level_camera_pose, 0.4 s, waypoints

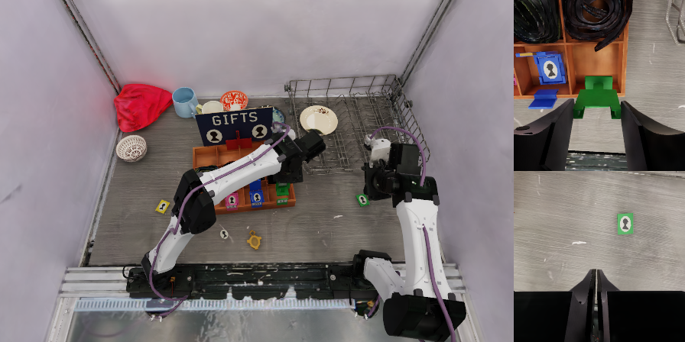R 306 783 382, -9 82 56, 98 -1 18, 0. L 66 835 447, -4 90 43, 100 0 8, 46. Camera 978, -2 87 50, 100 2 0
R576696346491582556598499518000 L517709362496590543600500508046

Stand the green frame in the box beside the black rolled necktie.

L516709364495587549599500511000
